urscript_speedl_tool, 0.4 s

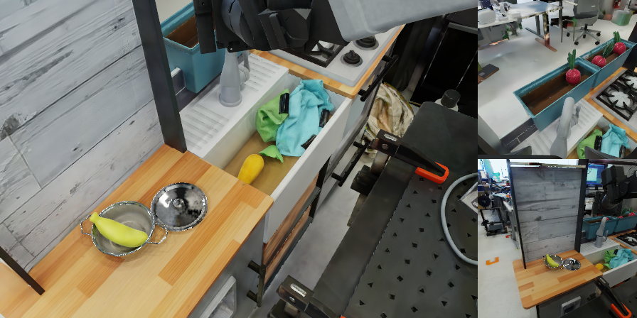R -8 350 514, -21 40 89, 97 -1 24, 65. Camera 603, 0 78 62, 100 0 0

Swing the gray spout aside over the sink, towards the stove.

speedl(in_tool([-0.040, -0.015, 0.094, -0.14, 0.08, 0.09]), a=5)
rq_move(48)
